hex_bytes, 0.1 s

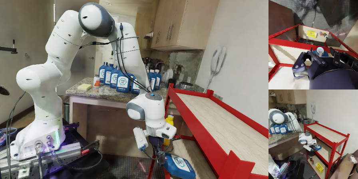R 197 494 540, 26 96 5, -15 -1 99, 74. Camera 342, 4 27 96, 99 -15 0

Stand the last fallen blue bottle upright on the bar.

8038037FD80080080030E
